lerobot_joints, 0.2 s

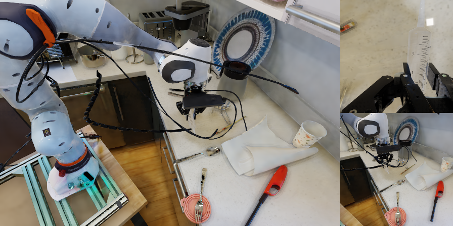R joints -11 -1 -13 -129 0 128 -81, 474 -214 74, -1 0 -100, -83 56 0, 30. Camera 38 -571 658, 46 53 -71, 75 -66 0
{"j1.pos": -11.1, "j2.pos": -0.8, "j3.pos": -13.2, "j4.pos": -128.8, "j5.pos": 0.3, "j6.pos": 128.3, "j7.pos": -80.8, "grip.pos": 34}

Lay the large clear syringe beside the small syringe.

{"j1.pos": -10.5, "j2.pos": 0.1, "j3.pos": -12.4, "j4.pos": -127.5, "j5.pos": 0.5, "j6.pos": 128.0, "j7.pos": -82.1, "grip.pos": 0}
